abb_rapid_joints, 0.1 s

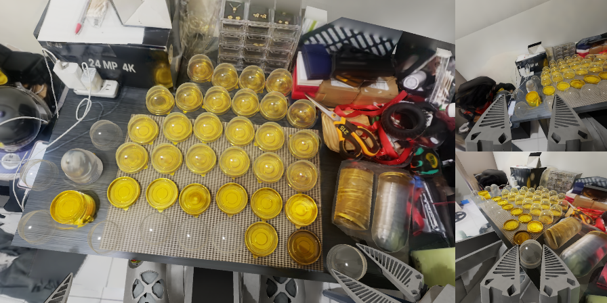R joints -152 -56 45 -137 48 -32 24, 374 -253 54, 56 49 -67, 65 -76 -1, 58. L joints 164 31 -18 -167 -16 25 23, 354 273 156, 92 3 -39, -9 -95 -30, 119. Camera 365 -18 611, 38 -2 -93, 0 -100 2
T_ROB_R: MoveAbsJ [-151.5,-56.4,45.2,-136.9,47.7,-31.8,23.5], vmax, fine, tool0;
T_ROB_R: g_MoveTo 57.8;
T_ROB_L: MoveAbsJ [164.0,31.1,-18.0,-166.8,-16.2,25.1,22.9], vmax, fine, tool0;
T_ROB_L: g_MoveTo 118.8;

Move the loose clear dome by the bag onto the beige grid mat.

T_ROB_R: MoveAbsJ [-141.0,-65.3,34.2,-138.4,55.0,-35.2,11.9], vmax, fine, tool0;
T_ROB_R: g_MoveTo 57.3;
